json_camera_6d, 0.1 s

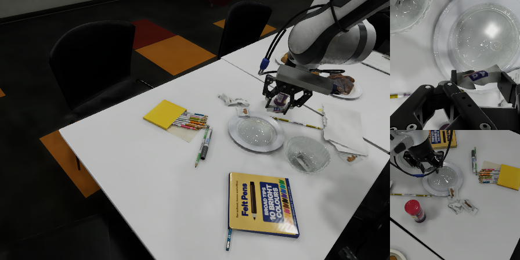R 255 -69 799, -19 69 70, -93 -35 10, 55. Camera 591, 8 -71 -70
{"arm": {"position": [0.255, -0.069, 0.799], "rotation": [-0.307, 0.632, -0.711, -0.933, -0.346, 0.095], "gripper": 0.055}}

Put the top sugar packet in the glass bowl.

{"arm": {"position": [0.286, -0.040, 0.763], "rotation": [-0.275, 0.662, -0.698, -0.945, -0.320, 0.069], "gripper": 0.042}}
